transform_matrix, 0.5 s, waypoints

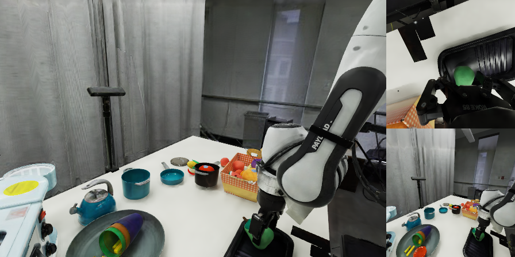R 397 -86 35, 0 -2 -100, 25 97 -2, 88. Camera 329 422 488, 54 -80 -27, -82 -57 5
matrix: -0.969 0.249 -0.002 0.397 0.249 0.968 -0.015 -0.086 -0.002 -0.015 -1.000 0.035; gripper: 0.088

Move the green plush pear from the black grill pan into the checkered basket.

matrix: -0.958 0.285 -0.002 0.405 0.285 0.958 -0.002 -0.080 0.002 -0.003 -1.000 0.033; gripper: 0.048
